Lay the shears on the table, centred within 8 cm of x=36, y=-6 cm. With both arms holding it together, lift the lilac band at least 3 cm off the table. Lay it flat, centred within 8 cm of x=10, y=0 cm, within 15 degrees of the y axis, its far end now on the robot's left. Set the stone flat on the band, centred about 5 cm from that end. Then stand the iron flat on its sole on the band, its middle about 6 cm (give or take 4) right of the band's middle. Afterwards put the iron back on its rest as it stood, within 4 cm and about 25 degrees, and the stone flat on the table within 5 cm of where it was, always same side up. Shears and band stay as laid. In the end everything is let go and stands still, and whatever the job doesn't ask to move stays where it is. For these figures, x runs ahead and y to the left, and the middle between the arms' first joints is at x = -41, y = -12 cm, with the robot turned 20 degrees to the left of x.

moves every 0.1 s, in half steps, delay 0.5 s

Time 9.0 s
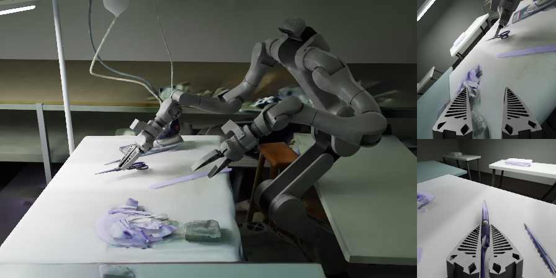C520 R402692702438567460447501585021e530641767 L491666628424565504551555566103e633605601

R494512498 L487500500494506498500
R494512498 L487502500492506497500
R496508499 L491498497494504498500
R498504499500502500534 L495496492
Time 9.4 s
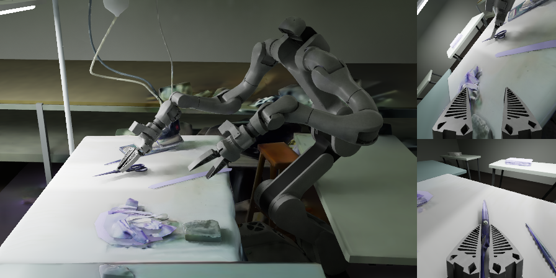C520 R401694702437567460447501585021e530641767 L489666629426567505556556561103e629602598

R498502499500502500534 L498500493
R497502501502502501529
R499504504502500501506
R499504504e497498509
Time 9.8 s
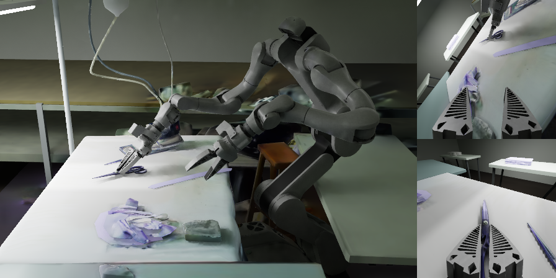C520 R401696702438567460447501585021e530641766 L486667630428569506559558556103e626600596

R501504503
hold
hold
hold
